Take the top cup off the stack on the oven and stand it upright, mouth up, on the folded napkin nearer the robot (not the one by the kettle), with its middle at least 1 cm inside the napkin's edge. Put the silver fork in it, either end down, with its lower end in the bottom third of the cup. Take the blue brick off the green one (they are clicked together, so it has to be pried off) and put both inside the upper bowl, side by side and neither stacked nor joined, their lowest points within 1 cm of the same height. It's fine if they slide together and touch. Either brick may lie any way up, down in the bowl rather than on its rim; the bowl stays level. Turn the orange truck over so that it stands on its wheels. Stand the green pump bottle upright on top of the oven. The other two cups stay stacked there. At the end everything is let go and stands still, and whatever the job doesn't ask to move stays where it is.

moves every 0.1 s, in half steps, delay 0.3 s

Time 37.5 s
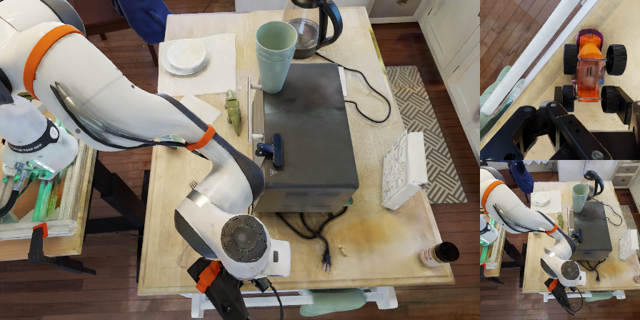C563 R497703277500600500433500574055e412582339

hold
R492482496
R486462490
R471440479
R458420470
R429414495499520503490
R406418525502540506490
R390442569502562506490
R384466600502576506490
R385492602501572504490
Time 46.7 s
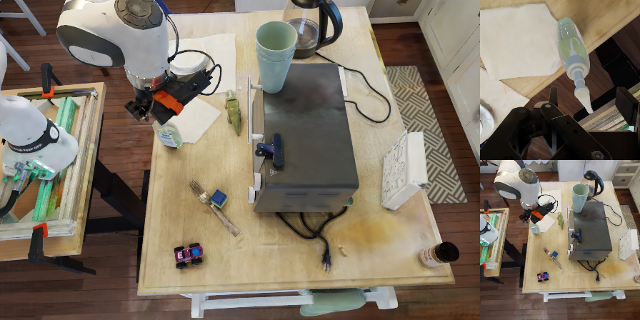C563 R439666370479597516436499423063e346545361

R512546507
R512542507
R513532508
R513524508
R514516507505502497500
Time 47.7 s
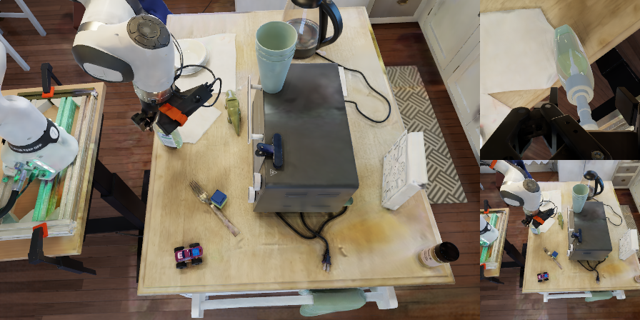C563 R438677370479597514437497423063e353545362

R504504502503502501460
R503500501500500500460
R503498501500500500460
R503496501500500500469
R503496501500500500473
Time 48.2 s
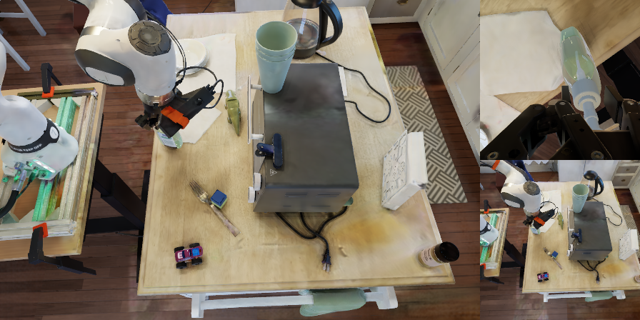C563 R439679371480597517436500423036e355545362

R503496501500500500473
R503496501500500500473
R503496501
R502496499
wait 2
R499476498
R500452500
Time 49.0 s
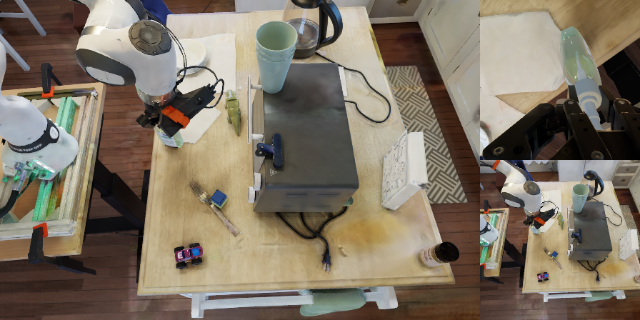C563 R440678371480597517436500423028e355545362

R514414495498512501490
R528380491498522501490
R557362481498542501490
R579358471498560501490
R598366463498572501490
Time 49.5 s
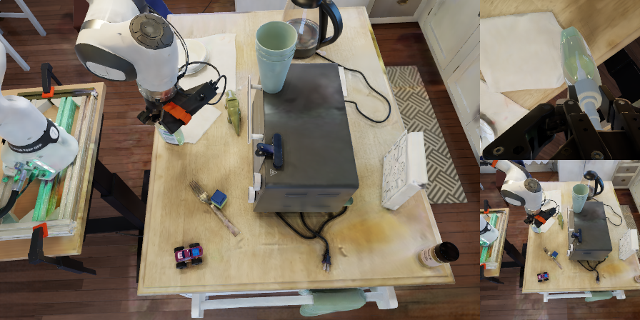C563 R442673372480596518435501424028e354545362

R610374462498578504490
R615380463499582506490
R620386467500582507490
R625390467501582509490
R626392465501582509490
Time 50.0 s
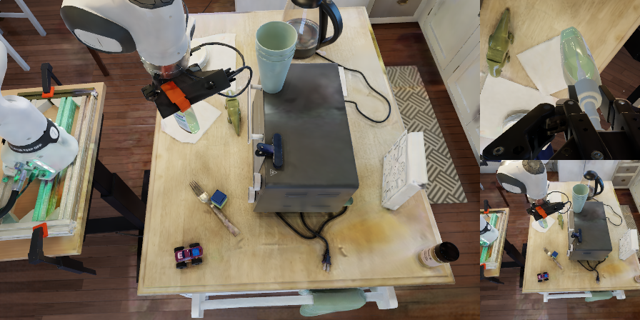C563 R459647367491597523411503454028e351545361

R630392463501582509490
R632392464501584509490
R637400460501586509490
R645406458501586509490
R656434448500588507490
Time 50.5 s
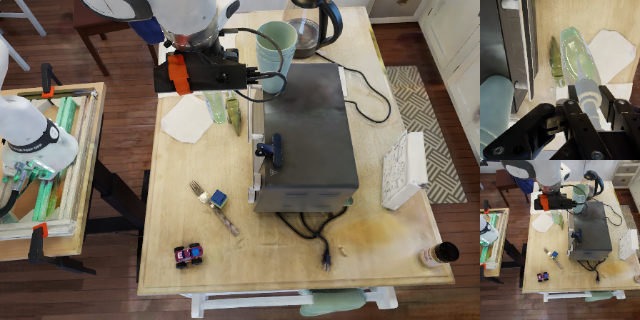C563 R481625362504596526400503503028e361546361

R666456441500590507490
R672490433501588509490
R675514427503588508490
R665538430502580506490
R654552432502572506490
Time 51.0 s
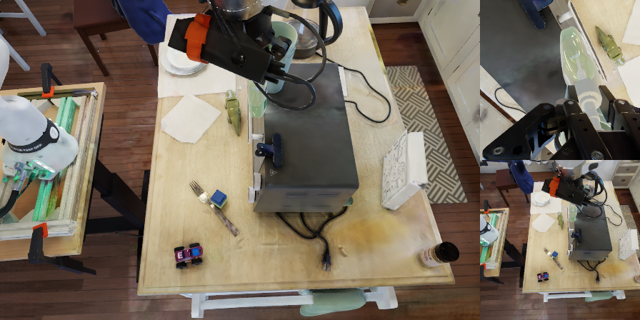C563 R507609355517596521416503554028e377551361

R613566450501550504490
R576574466501532502490
R545564477500520500490
R524550482502514499490
R513534487501510497490
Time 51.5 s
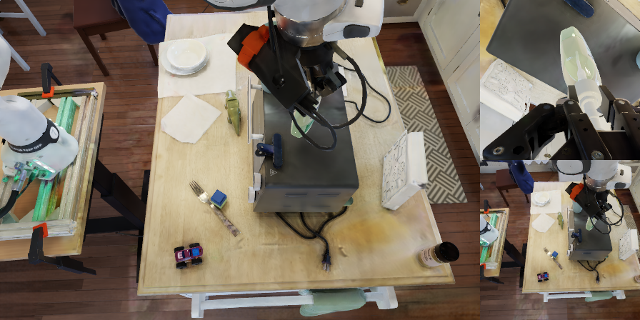C563 R531617345521597514444500583028e399562361

R507528488502508499490
R502522489502508499490
R501518490502508499490
R502514492502506499490
R500510493502506499490
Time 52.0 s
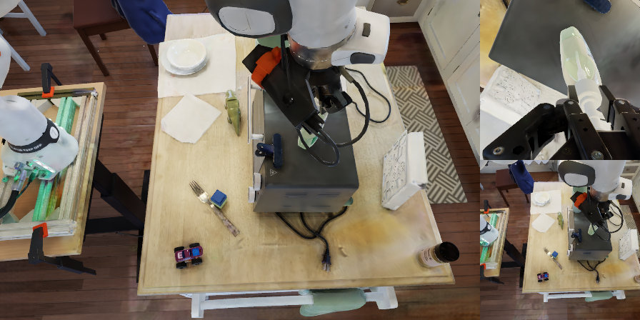C563 R535625344521597513448500585028e403566361

R500508493502506499490
R500508493502506499490
R498508494502506499534
R497506495502504499534
R496502498502502499534
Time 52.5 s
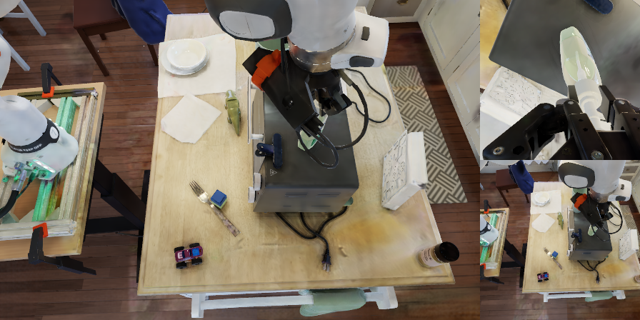C563 R535626343522597513448500586028e403566361

R496498501503500501526
R495498503501500502517
R495500503501500502508
R495500503
R494502502
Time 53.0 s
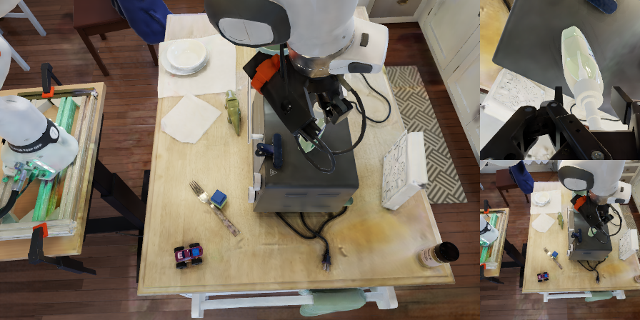C563 R536627342523597513450500587058e403566360

R496502501
R497502499
R497500499
hold
hold
